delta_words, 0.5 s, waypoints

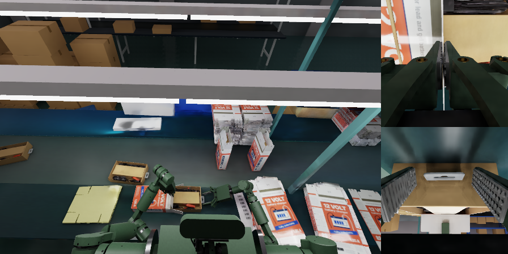R 116 1255 486, -77 64 1, -2 0 -100, 68. L -107 1182 486, 17 99 0, 99 -17 -1, 2. Camera 1292, 1 72 69, 100 -1 0

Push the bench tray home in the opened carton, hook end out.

R down 1 tipaway 0 close 25 L right 0 tipaway 0 close 2
